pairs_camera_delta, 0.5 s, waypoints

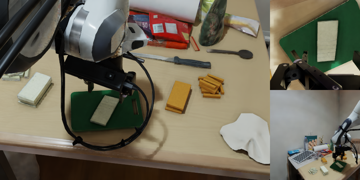R -75 13 881, -8 66 75, -93 -31 18, 82. Camera 743, 8 -65 -75

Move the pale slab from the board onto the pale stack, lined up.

position x=-5 y=+36 z=+27 rotation rx=+0.1 ry=+0.1 rz=+0.1 grip=-1
